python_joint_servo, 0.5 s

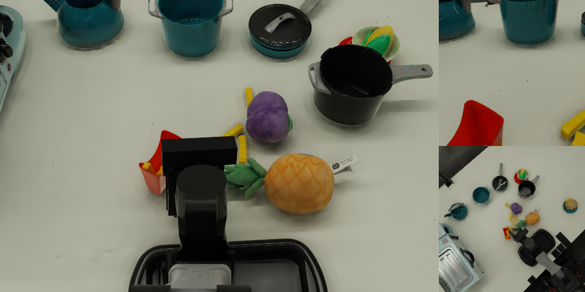R joints 10 142 82 43 -8 2, 605 138 17, 91 31 -28, 30 -95 -8, 26. Camera 147 3 755, 57 11 -81, 18 -98 0
arm.servo_j([0.181, 2.472, 1.426, 0.754, -0.143, 0.042])
arm.gripper.move(0.026)

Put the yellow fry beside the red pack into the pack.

arm.servo_j([0.172, 2.478, 1.431, 0.730, -0.147, 0.030])
